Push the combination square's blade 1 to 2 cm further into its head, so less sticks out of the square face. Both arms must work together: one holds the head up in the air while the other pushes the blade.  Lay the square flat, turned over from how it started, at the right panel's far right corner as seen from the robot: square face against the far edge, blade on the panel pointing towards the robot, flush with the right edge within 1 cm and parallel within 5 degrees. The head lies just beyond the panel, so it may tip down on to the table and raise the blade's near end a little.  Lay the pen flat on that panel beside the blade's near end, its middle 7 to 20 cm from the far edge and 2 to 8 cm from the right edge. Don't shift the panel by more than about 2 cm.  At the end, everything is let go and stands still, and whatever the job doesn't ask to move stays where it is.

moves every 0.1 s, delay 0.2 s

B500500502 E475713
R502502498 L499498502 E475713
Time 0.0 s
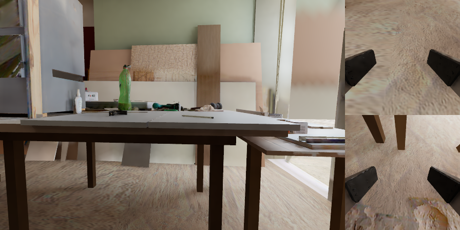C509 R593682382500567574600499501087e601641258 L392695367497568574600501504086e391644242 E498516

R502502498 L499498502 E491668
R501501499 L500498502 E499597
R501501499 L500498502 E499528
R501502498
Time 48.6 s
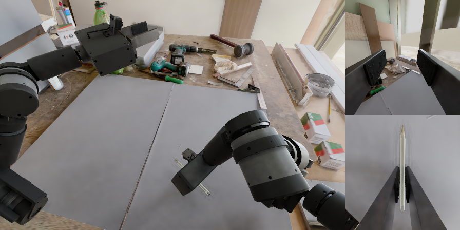C547 R510622308484597519577500564007e570596302 L482543366583492555556500417050e391602291 E495545

R544500540500517499494e537499510
R544500540500516500494e535498508
R544500541500516500494
R544500540500517500494
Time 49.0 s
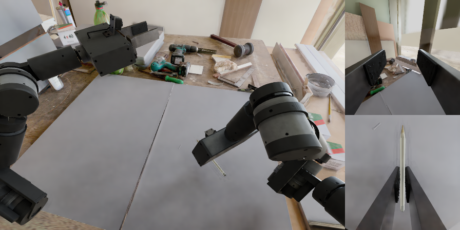C547 R529621324489597522590500544007e582595305 L482543366583492555556500417050e391602291 E495545

R544500540500517500494
R544500540500517500494
R544500540500517500494e518499500
R544500540500517499494e514498500
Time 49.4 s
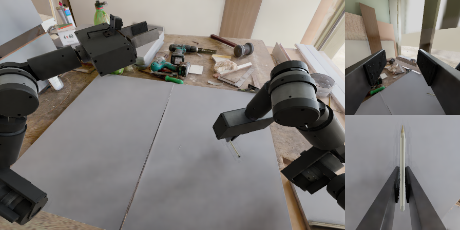C547 R551622343496597524599500516007e596594306 L482543366583492555556500417050e391602291 E495545

R544500539500517500494
R544500539500516500494
R541500537500515500494
R538500534499515500494e502492504
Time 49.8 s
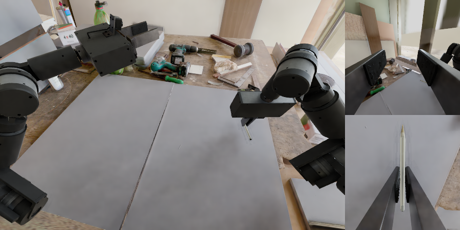C547 R567622358502597524600500495007e602593306 L482543366583492555556500417050e391602291 E495545

R526506524500510500494e497500501
R515513515500506500494
R508512507
R502508501
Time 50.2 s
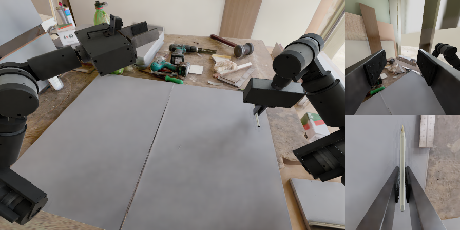C547 R580625369505597523598500478007e605591307 L482543366583492555556500417050e391602291 E495545

R500505500
R500504500e494507498
R500504500e493507498
R499504500
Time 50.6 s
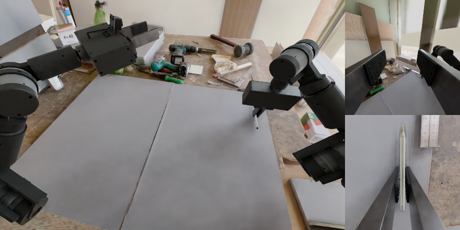C547 R580627370506597524598500478007e604592306 L482543366583492555556500417050e391602291 E495545

R500501500
hold
hold
hold
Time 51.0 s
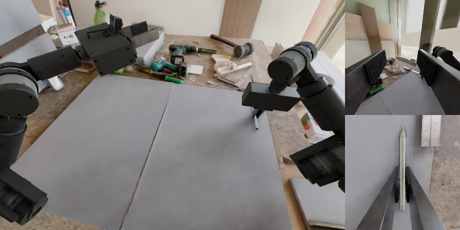C547 R580628370506597523597500478007e603594306 L482543366583492555556500417050e391602291 E495545

R500500500500500500520
R499500500500500500520
R500500500500500500507
hold
hold
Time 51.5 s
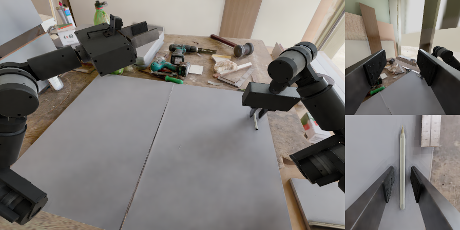C547 R580628370506597523597500478026e603593306 L482543366583492555556500417050e391602291 E495545

hold
R500492500
R500486500
R499477499506500499511
R498471498512500497511
R497468497517500496519e496511495
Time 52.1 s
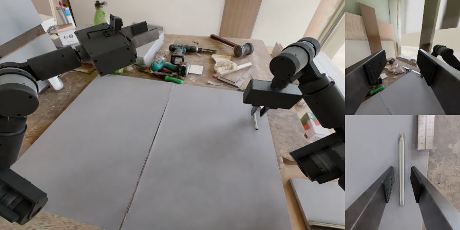C547 R580621369507595529598500478035e603594306 L482543366583492555556500417050e391602291 E495545

R497467496520500496516e496515493
R497476496515500497511
R499485498510500498507
R499492499505500499500
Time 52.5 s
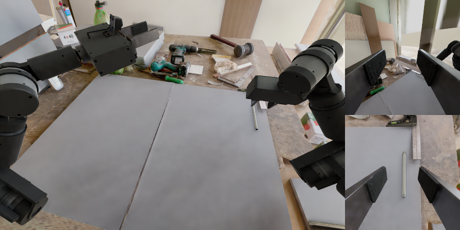C547 R578609368512585551598500478058e602596304 L482543366583492555556500417050e391602291 E495545

R499498500
hold
hold
hold
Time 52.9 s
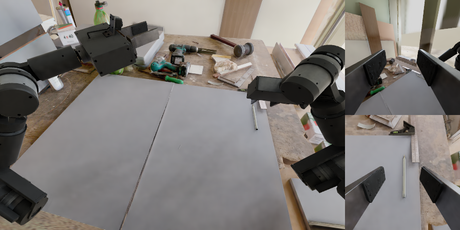C547 R578608368512584553598499478059e602597304 L482543366583492555556500417050e391602291 E495545

hold
hold
hold
hold
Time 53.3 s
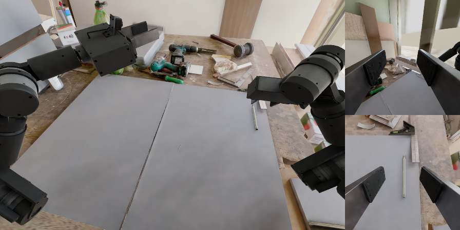C547 R578608368512584553598499478059e602597304 L482543366583492555556500417050e391602291 E495545

hold
hold
hold
hold
